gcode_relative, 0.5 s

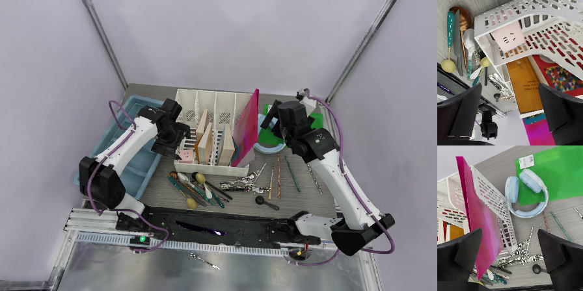R 302 -191 330, 84 -5 -54, -24 -93 -28, 90. L 274 163 181, 20 -7 -98, 94 -27 21, 90. Camera -185 -2 978, 51 2 -86, 7 -100 2

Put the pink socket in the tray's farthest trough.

T2 G91 G1 X19.3 Y-6.3 Z-35.6 A5.7 B5.3 C10.4 S85.4
